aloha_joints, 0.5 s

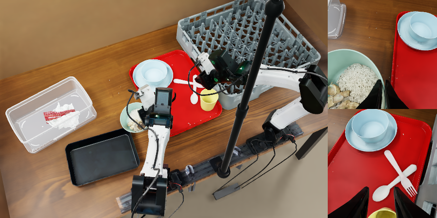R joints 30 73 46 -18 4 7, 313 -73 163, 63 32 -71, 40 -92 -6, 28. L joints -28 51 39 -37 -25 -29, 256 185 186, 73 6 -68, 14 -99 7, 6. Camera -374 388 1282, 47 -20 -86, -41 -91 0
[-0.494, 0.886, 0.675, -0.643, -0.431, -0.511, 0.06, 0.526, 1.275, 0.801, -0.305, 0.066, 0.122, 0.29]

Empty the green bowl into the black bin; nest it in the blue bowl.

[0.319, 0.931, 0.715, -0.755, 0.298, -0.515, 0.00, 0.875, 1.065, 0.577, -0.378, 0.386, 0.225, 0.29]
